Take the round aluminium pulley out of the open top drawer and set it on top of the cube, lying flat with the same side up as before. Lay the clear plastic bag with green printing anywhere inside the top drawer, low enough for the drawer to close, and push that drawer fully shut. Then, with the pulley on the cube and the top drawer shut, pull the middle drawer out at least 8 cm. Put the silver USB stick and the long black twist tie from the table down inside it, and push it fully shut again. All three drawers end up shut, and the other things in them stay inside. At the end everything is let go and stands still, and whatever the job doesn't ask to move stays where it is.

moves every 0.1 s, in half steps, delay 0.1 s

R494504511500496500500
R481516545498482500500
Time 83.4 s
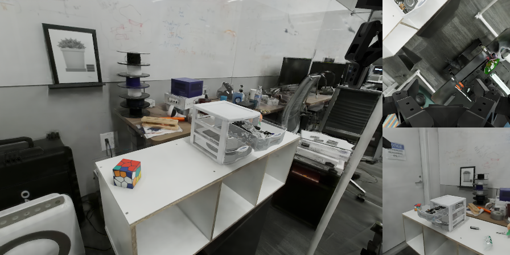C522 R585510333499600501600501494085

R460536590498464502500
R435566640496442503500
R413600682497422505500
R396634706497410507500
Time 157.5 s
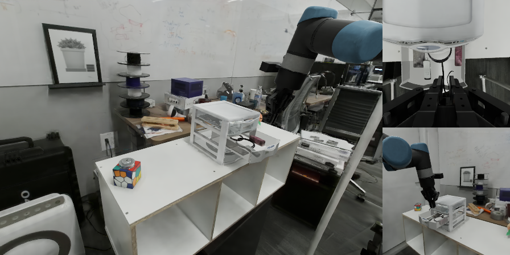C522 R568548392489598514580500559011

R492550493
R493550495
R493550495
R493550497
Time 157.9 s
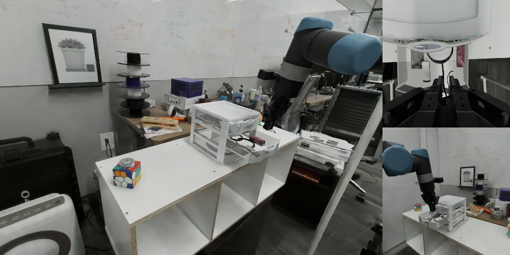C522 R568554392489598514580500559011

R491550498
R491550498
R492548500
R492548500
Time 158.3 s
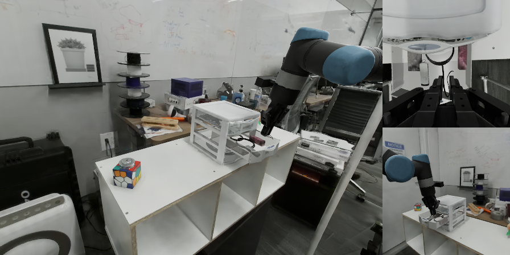C522 R567559392489598514580500559011

R494546499
R494546499
R494540499
R495532497
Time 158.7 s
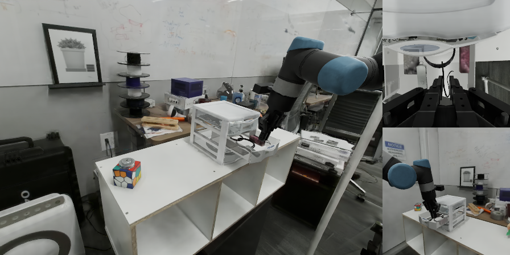C522 R567564393489598514580500559011

R495524497
R497516495
R497510495500500498514
R497506495500500498509
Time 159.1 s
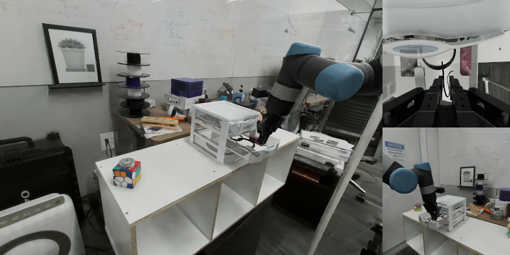C522 R566567393489598514580500559011

R497506495500500498509
R497504495500500500509
R498494492
R500484492
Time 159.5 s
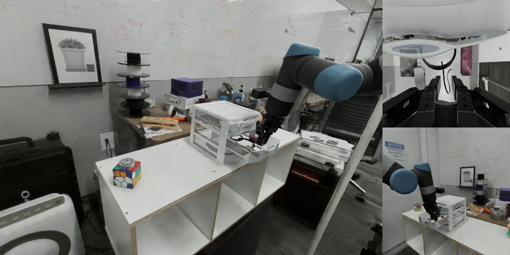C522 R566567393490598514581500559020

R503458487510500508500
R507432482520500516500
R517412454532500524500
R526402429541500532500
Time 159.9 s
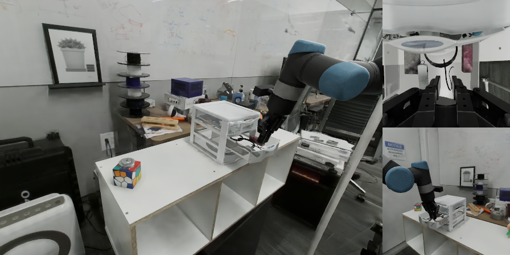C522 R566562391486597519581500559020

R529406414549500537500
R530412410553500540500
R525432425548500535500
R521448443543500530500
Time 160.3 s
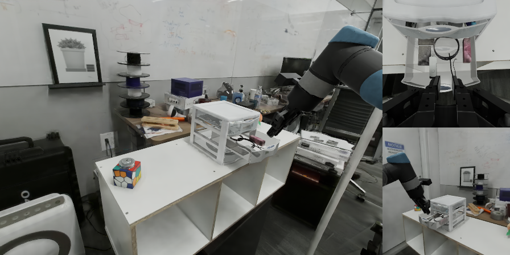C522 R570552381471588537581501559020

R513464463531500520500
R508478478519500514500
R506486489512500508500
R505490495505500505500
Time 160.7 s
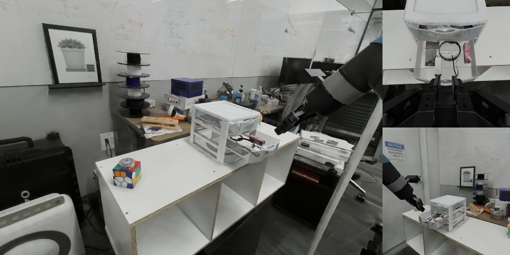C522 R571548376464581547580501559020

R504494499
R504494501
R502496502
R502496502
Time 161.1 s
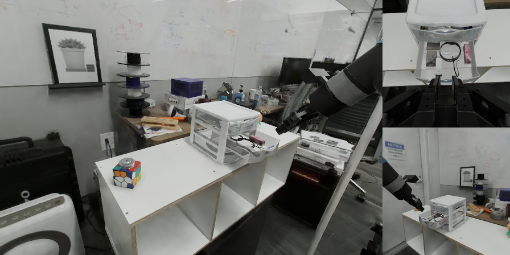C522 R571548376463580548580501559020

hold
hold
hold
hold
R502512498502500502481
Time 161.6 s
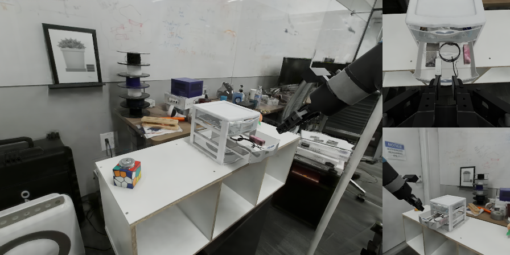C522 R571547376463580548580501559020

R504522497507500503481
R505534495509500504481
R507542492509500506490
R506546491509500506495
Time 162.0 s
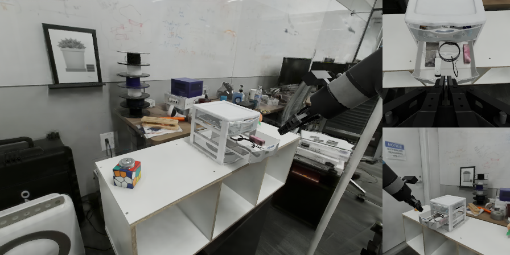C522 R572550376462578550580500559001

R506548491510500508500
R506548491510500508500
R507548492510500508500
R505550493510500508499
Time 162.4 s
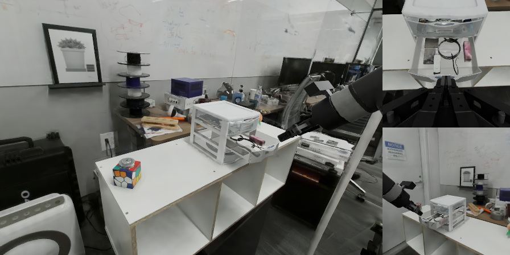C522 R573555375460574554580500559001

R505550493510500508499
R503550493510500508499
R503550495510500508499
R501550496510500508499
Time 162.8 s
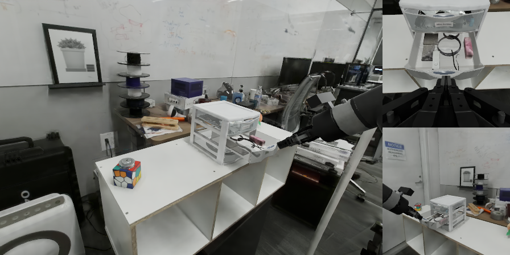C522 R573561375457570557580501559001

R502550498510500508499
R500550500510500508499
R498550500510500508499
R495548505508500507499
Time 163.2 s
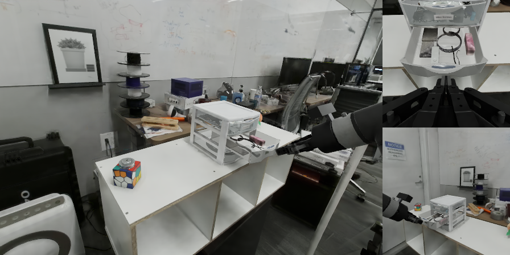C522 R573566375455566560580500560001

R491546508505500505499
R487538515
R482530522
R475520528
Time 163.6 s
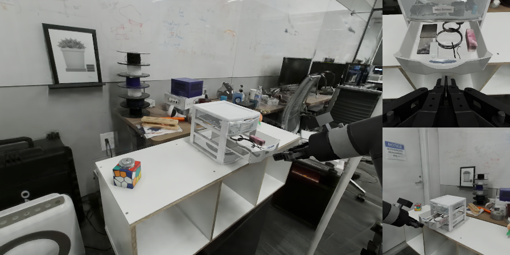C522 R572571376454564561580501560001

R472512532
R469506535
R469504537
R467502538
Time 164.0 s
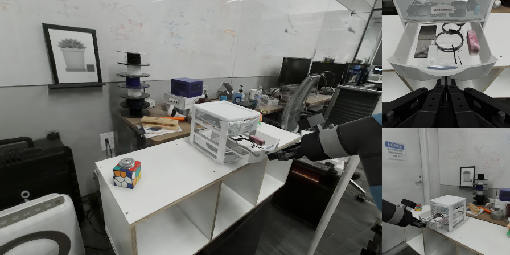C522 R569572380454564562580501559001

R470502533
R470502535
R470502535
R469502535
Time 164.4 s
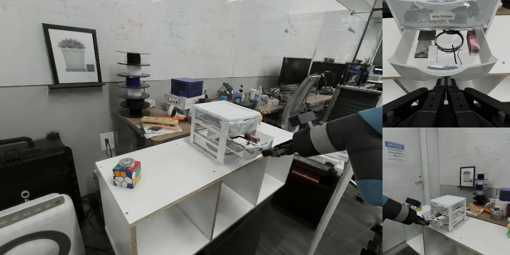C522 R566572385454564562580501559001

R469502537
R467502538
R472502532
R470502533
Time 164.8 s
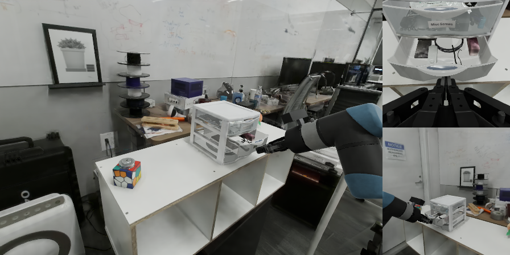C522 R563572389454564562580501559001

R470500533
R469500535
R469500537
R467502538
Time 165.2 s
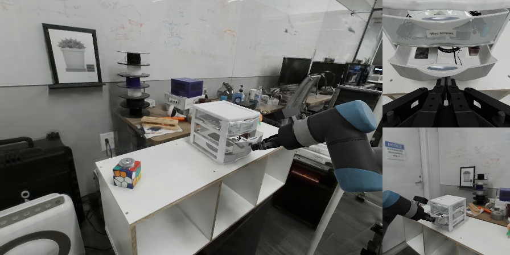C522 R560572393454564562580501559001

R470502533
R473502528
R477502525
R479502519
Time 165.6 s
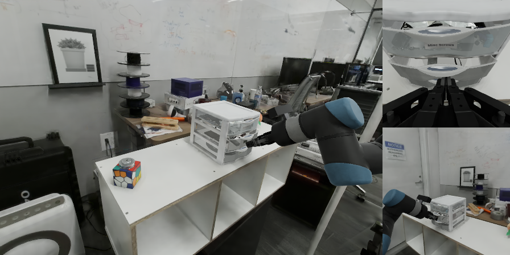C522 R557572397454564562580501559001

R484504513
R488504509
R491504506
R494504501
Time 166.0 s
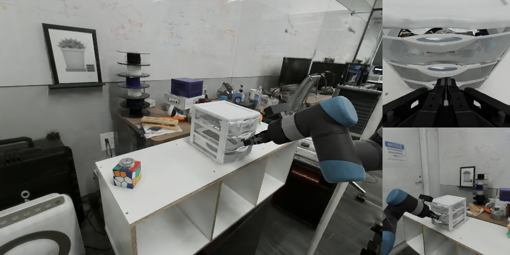C522 R555572399454564562580501559001

R496504501
R501498494
R505492487
R520472467
R533452452
R551428430500500500540
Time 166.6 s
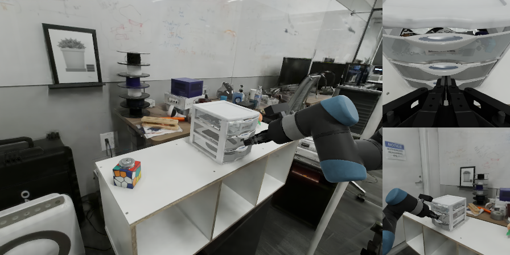C522 R556570397454564561580501560001

R565408411500500500540
R569404408500500500540
R567406408500500500540
R554426425500500500540
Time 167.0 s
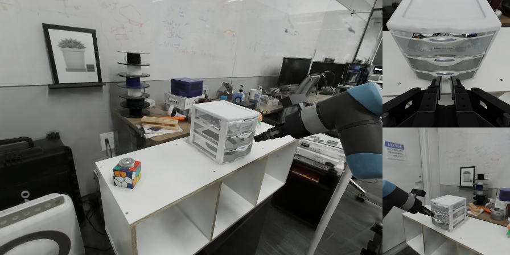C522 R564559387454564561580501560030

R541444440500500500540
R527464462500500500540
R517480476500500500540
R509490486500500500531
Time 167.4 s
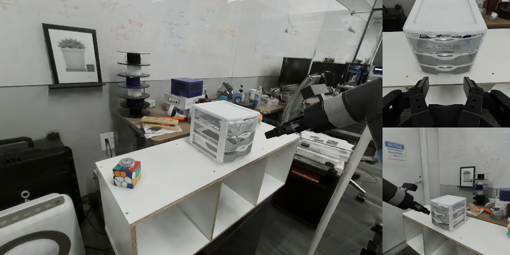C522 R568553381454564561580501560068

R505494493500500500516
R503498495500500500505
hold
hold
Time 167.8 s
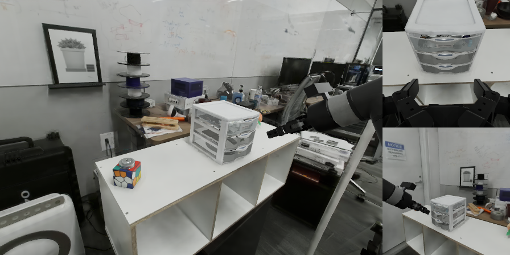C522 R569552380454564561580501560085

hold
hold
hold
hold
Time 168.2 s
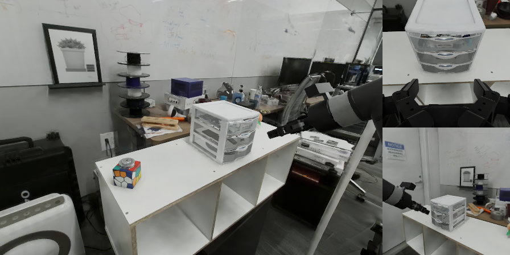C522 R569552380454564561580501560085

hold
hold
hold
hold
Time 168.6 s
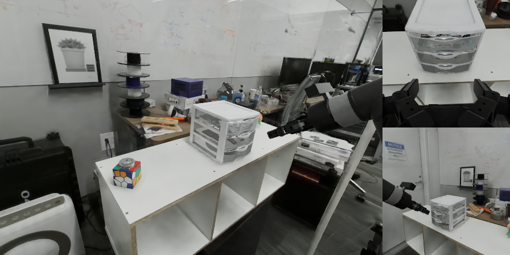C522 R569552380454564561580501560085

hold
hold
hold
hold
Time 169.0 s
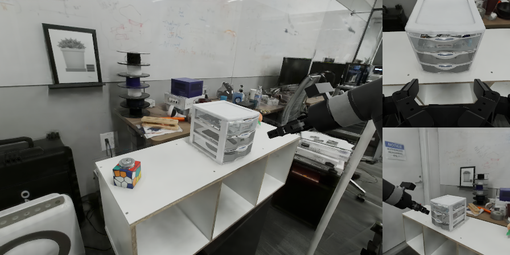C522 R569552380454564561580501560085

done
